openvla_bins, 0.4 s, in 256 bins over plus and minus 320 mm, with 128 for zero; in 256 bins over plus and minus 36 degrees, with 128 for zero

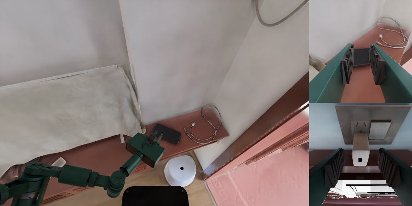R 804 -43 547, 13 -79 60, -1 -61 -79, 49. L 18 164 753, 50 -34 80, 84 44 -33, 23. Base. Camera 832, -1 -61 -79

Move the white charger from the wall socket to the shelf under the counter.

128 126 131 128 127 128 158 128 128 128 128 128 128 68 128 128 128
